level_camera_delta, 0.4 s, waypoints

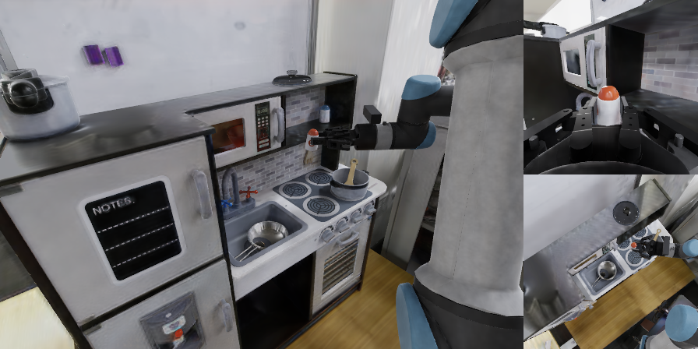R 146 282 721, -99 3 12, 12 -1 99, 31. Camera 514, -2 48 88, 100 5 0

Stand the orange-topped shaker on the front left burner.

R532620484495574493470
